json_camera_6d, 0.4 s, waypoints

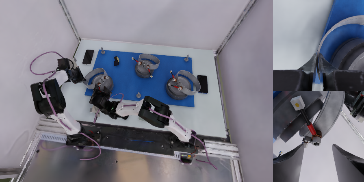R -230 -21 942, -48 -51 72, -74 -20 -64, 58. L -368 -79 1043, 16 -12 98, 93 -32 -19, 5. Camera 937, -1 -47 -88
{"right": {"position": [-0.230, -0.021, 0.942], "rotation": [-0.465, 0.840, 0.281, -0.744, -0.198, -0.639], "gripper": 0.058}, "left": {"position": [-0.368, -0.079, 1.043], "rotation": [-0.335, -0.940, -0.060, 0.929, -0.319, -0.187], "gripper": 0.005}}

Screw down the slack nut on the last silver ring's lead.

{"right": {"position": [-0.232, -0.027, 0.950], "rotation": [-0.462, 0.843, 0.276, -0.746, -0.202, -0.634], "gripper": 0.058}, "left": {"position": [-0.368, -0.079, 1.043], "rotation": [-0.335, -0.940, -0.060, 0.929, -0.319, -0.187], "gripper": 0.000}}
